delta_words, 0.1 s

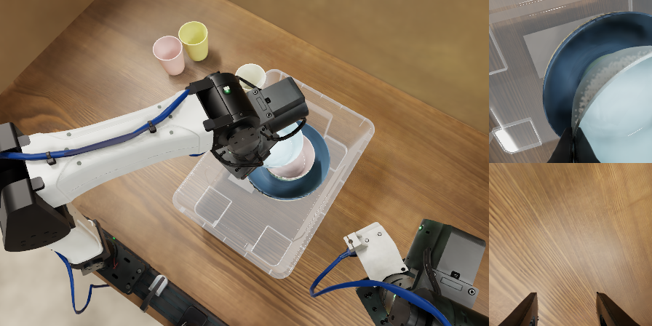R 224 552 -26, 23 97 11, 87 -25 43, 40. L 4 580 207, 12 99 12, 72 -17 67, 2. Camera 755, -2 95 32, 100 2 0

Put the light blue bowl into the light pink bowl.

R right 0 open 1 L right 42 down 36 near 6 tipaway 1 ccw 3 tipright 1 close 2
